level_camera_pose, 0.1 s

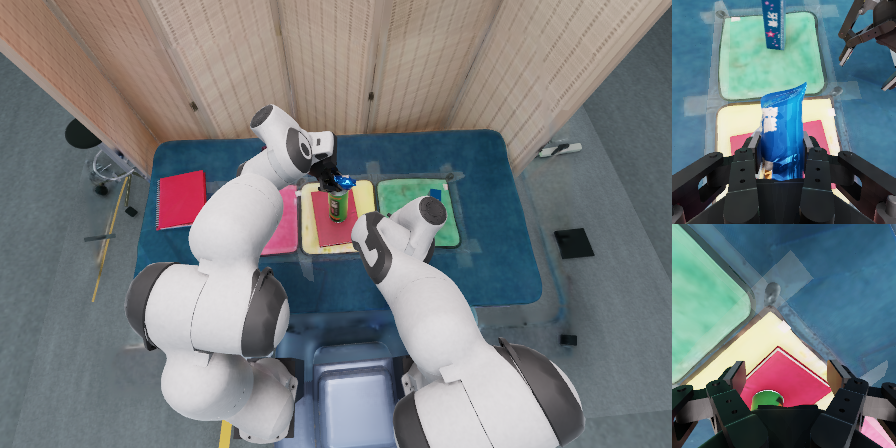R 135 961 364, -22 96 16, -62 -1 -79, 72. L 2 860 512, 53 85 -2, -3 0 -100, 33. Camera 1120, 0 92 40, 100 0 0
R534740341478596516438499421072 L501715378553585498497500400033

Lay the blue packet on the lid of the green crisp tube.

L500715378553585499497500400033
